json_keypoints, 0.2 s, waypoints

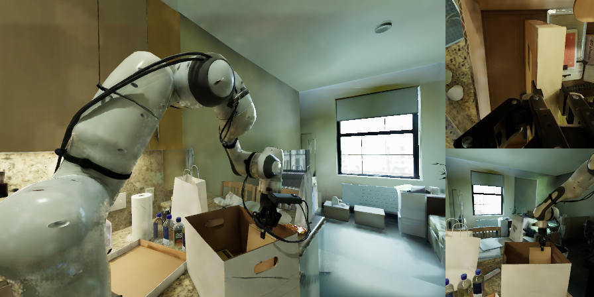R 582 -76 230, -16 6 -99, -89 43 17, 21. Camera -80 -375 574, 80 60 0, 60 -80 -2
{"arm": {"points": [601.1, -83.1, 348.2, 600.4, -84.6, 226.5, 564.0, -66.9, 233.4]}}

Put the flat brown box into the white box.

{"arm": {"points": [599.1, -82.7, 348.3, 590.3, -79.1, 228.3, 572.5, -70.7, 231.5]}}
